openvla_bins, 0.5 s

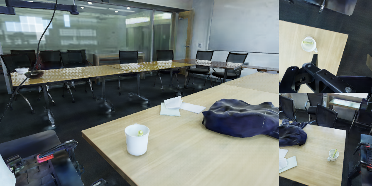R -128 -253 475, -12 92 38, -80 -32 52, 89. Camera 413, 1 -96 -29

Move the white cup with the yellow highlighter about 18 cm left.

138 176 161 121 126 116 212
